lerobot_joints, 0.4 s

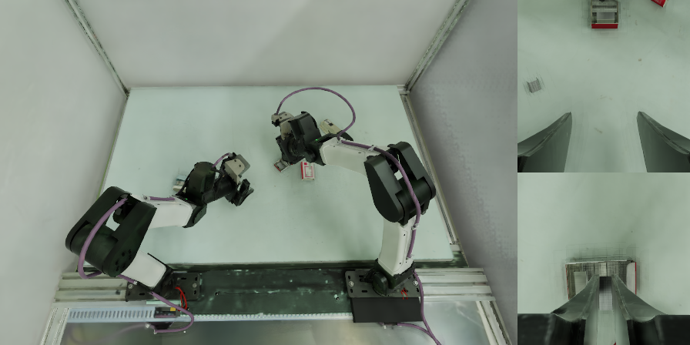R joints 29 115 72 -7 -6 -4, 412 -57 39, 51 40 -76, 59 -81 -3, 12. L joints -29 91 25 39 21 10, 301 80 60, 56 -71 -41, -78 -62 0, 59. Camera -104 35 867, 48 0 -88, -1 -100 -1
{"right_j1.pos": 28.8, "right_j2.pos": 114.7, "right_j3.pos": 72.0, "right_j4.pos": -7.2, "right_j5.pos": -6.0, "right_j6.pos": -3.8, "right_grip.pos": 14, "left_j1.pos": -28.9, "left_j2.pos": 90.9, "left_j3.pos": 25.0, "left_j4.pos": 38.8, "left_j5.pos": 21.0, "left_j6.pos": 10.0, "left_grip.pos": 70}

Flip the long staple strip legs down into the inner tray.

{"right_j1.pos": 29.0, "right_j2.pos": 114.8, "right_j3.pos": 73.1, "right_j4.pos": -6.6, "right_j5.pos": -5.7, "right_j6.pos": -5.1, "right_grip.pos": 9, "left_j1.pos": -29.1, "left_j2.pos": 90.7, "left_j3.pos": 26.6, "left_j4.pos": 36.7, "left_j5.pos": 21.2, "left_j6.pos": 10.4, "left_grip.pos": 70}
